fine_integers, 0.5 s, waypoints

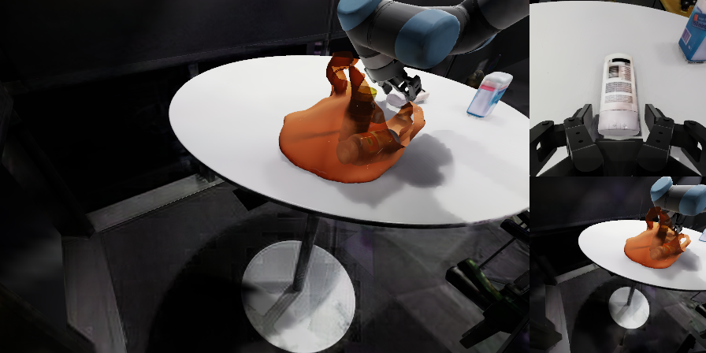R 629 -103 31, -2 -74 -67, -100 2 0, 60. Camera 264 528 261, 66 -42 -62, -52 -85 3
62908,-10251,3078,17021,-17401,7552,5960

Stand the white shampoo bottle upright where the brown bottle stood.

62847,-11134,2292,17017,-17395,7523,5967
